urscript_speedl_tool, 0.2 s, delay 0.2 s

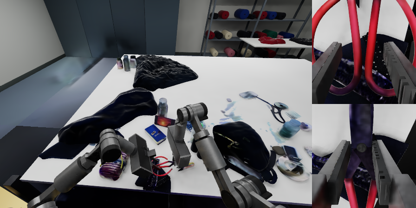R 92 626 353, 0 100 0, 22 0 -97, 18. L 7 618 334, 55 83 13, 23 0 -97, 33. Base. Camera 763, 0 61 79, 100 0 0

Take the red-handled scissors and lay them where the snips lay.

speedl(in_tool([0.000, 0.000, 0.000, 0.00, 0.00, 0.00]), a=5) # right
rq_move(255) # right
speedl(in_tool([0.000, -0.004, 0.016, 0.00, 0.00, 0.00]), a=5) # left
rq_move(162) # left
set_base([0.000, 0.000, 0.00])
